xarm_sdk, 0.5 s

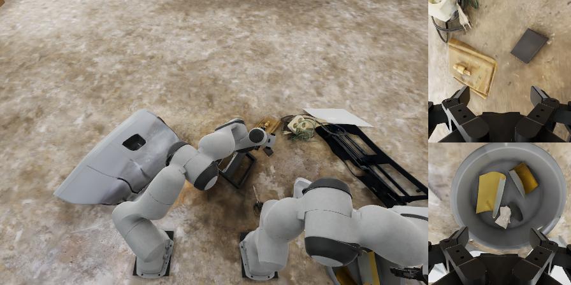R -114 -758 287, 19 1 -98, -1 100 1, 85. L 592 -316 106, 50 -28 -82, -78 28 -56, 85. Camera -167 -16 1246, 54 -1 -84, 2 -100 2
right.set_servo_cartesian([-113.9, -758.0, 287.5, 179.7, 10.8, -179.6])
right.set_gripper_position(850)
left.set_servo_cartesian([592.5, -316.0, 105.7, -145.7, -4.3, -113.0])
left.set_gripper_position(848)

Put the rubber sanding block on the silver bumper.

right.set_gripper_position(848)
left.set_servo_cartesian([573.3, -352.4, 86.6, -172.2, -16.9, -62.3])
left.set_gripper_position(847)
